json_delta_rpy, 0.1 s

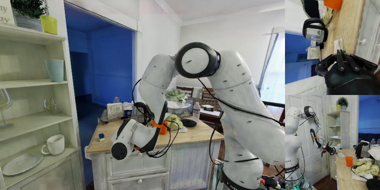R 567 -20 36, 46 -78 -43, -40 25 -88, 8. Camera 98 534 511, 56 -80 -22, -82 -57 1

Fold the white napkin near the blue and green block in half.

{"arm": {"grip": 0.03}}
